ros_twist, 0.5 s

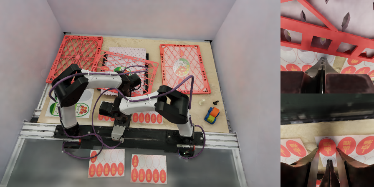R 100 35 16, 1 -2 -100, 7 100 -2, 32. L 167 36 15, 1 -1 -100, 6 -100 1, 0. Camera -180 -47 867, 46 0 -89, 5 -100 2

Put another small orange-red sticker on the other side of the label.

right_twist: {linear: {x: 0.000, y: -0.001, z: 0.058}, angular: {x: 0.00, y: -0.01, z: 0.00}}
right_gripper: {position: 0.022}
left_twist: {linear: {x: 0.000, y: -0.001, z: 0.000}, angular: {x: 0.00, y: 0.00, z: 0.00}}
left_gripper: {position: 0.000}
